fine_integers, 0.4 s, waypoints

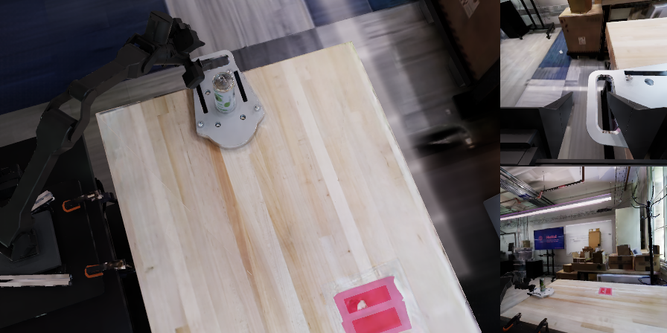R 563 373 41, 79 11 -61, 7 -99 -9, 52. Camera 464 -340 1281, 9 28 -96, 95 -31 0
56348,37318,4095,-27195,-410,-13376,5246

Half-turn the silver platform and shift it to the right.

56892,37237,3212,-27265,-286,-13469,4485
